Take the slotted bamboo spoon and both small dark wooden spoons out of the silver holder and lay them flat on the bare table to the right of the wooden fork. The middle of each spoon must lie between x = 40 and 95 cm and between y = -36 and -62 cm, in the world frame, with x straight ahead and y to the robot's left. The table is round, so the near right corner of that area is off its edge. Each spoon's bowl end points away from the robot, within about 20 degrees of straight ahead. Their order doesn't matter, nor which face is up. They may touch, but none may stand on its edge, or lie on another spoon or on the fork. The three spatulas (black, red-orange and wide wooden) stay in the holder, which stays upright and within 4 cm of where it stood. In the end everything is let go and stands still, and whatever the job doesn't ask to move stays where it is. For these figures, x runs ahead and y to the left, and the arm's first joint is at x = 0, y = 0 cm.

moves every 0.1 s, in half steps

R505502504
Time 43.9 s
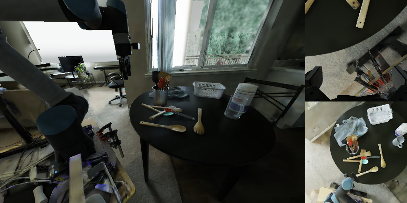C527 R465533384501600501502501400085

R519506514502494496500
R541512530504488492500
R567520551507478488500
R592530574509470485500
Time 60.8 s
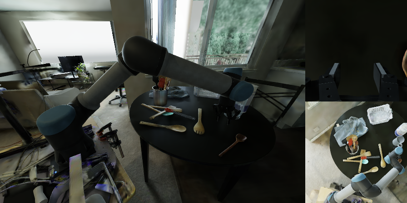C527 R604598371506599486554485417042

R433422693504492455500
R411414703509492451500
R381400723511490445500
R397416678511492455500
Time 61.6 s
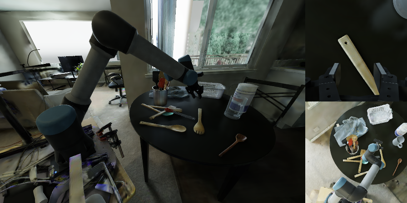C527 R579578417545589497551472419042

R323404646526490456500
R353422611523492466500
R328414614526490463500
R311412606531490463500
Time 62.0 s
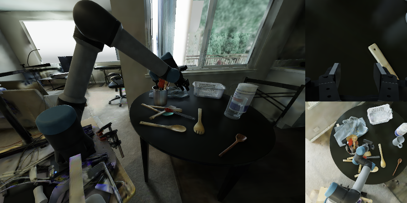C527 R561569432558581507550472418042

R289406601534488461500
R331424574528490470500
R324426561529490471500
R330430548530490473500
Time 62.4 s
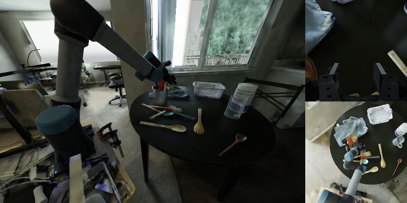C527 R539559443568571520550476417042

R329432539529490476500
R338438530529490478500
R362448519526492481500
R397460511520494487500
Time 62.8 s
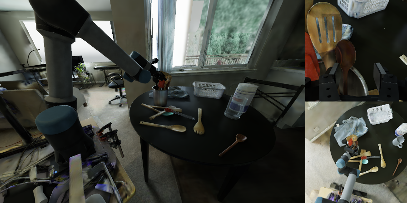C527 R520552448573561530551481416042

R431474505513496491500
R460482500507498496500
R477490498
R489494498
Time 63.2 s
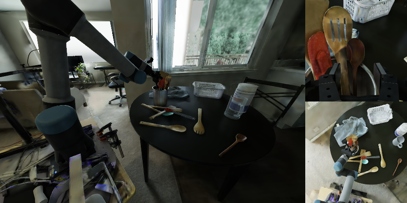C527 R514550448574558534552483416042

R493496497
R495496496
R498496497
R498498497
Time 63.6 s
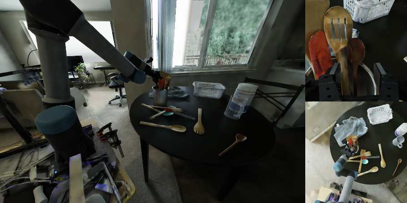C527 R513550448574558534552483416042

hold
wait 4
R530514516
R587546548500502500500
R643584575
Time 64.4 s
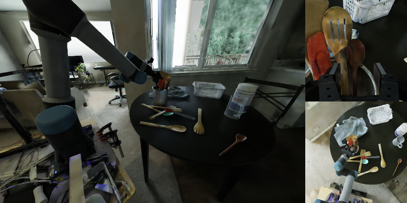C527 R516551450574558534551483416042

R657598581501502502500
R627582565
R585558542
R549534523
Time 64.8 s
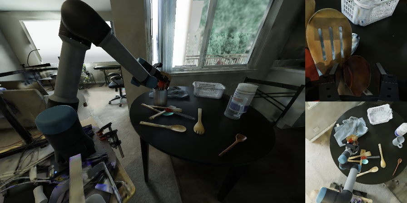C527 R532561458574558533551483415042

R527518511
R513508506
hold
R494498499
